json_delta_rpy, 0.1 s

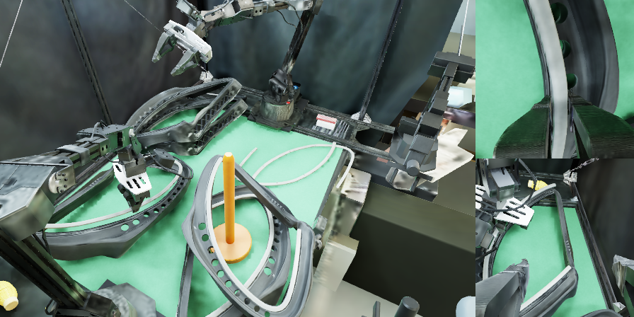R 184 -51 365, 21 92 -32, 96 -13 25, 60. L 130 219 97, -2 14 -99, -91 42 8, 11. Camera -335 523 723, 34 -65 -68, -89 -47 1

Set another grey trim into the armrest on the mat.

{"right": {"position": {"x": 4.3, "y": 1.6, "z": -7.1}, "rotation": {"roll": -0.2, "pitch": 3.4, "yaw": -0.8}}, "left": {"grip": 0.00}}
